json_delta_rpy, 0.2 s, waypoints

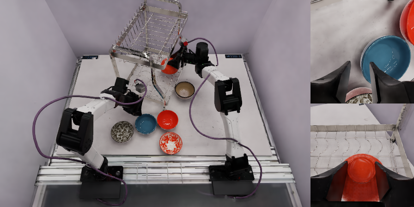R 602 -40 156, 37 93 -9, 93 -37 -1, 48. L 307 143 74, 26 -52 -81, -63 -73 27, 36. Camera -177 25 969, 51 2 -86, 0 -100 -3

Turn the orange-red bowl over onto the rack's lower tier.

{"right": {"position": {"x": 5.2, "y": 3.6, "z": -10.9}, "rotation": {"roll": 0.4, "pitch": -1.1, "yaw": 0.3}, "grip": 0.39}, "left": {"position": {"x": -8.5, "y": -2.9, "z": -21.8}, "rotation": {"roll": 1.0, "pitch": 1.1, "yaw": 1.0}, "grip": 0.43}}
